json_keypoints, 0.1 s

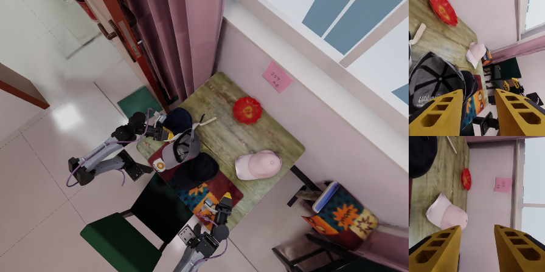R 313 -219 258, 85 48 -23, 22 8 97, 41. L 315 195 274, 62 -71 -33, -14 -52 85, 40. Camera 275 -113 1256, 16 18 -97, 73 -68 -1
{"right": {"points": [211.3, -275.8, 286.0, 306.5, -221.2, 228.8, 319.9, -216.4, 288.1]}, "left": {"points": [240.2, 280.0, 314.4, 311.0, 179.6, 299.8, 319.1, 210.6, 249.0]}}

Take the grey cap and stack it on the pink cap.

{"right": {"points": [210.6, -273.3, 291.8, 304.7, -214.2, 237.0, 315.7, -208.0, 297.6]}, "left": {"points": [200.7, 249.8, 310.1, 276.3, 158.3, 275.4, 285.5, 201.1, 234.5]}}
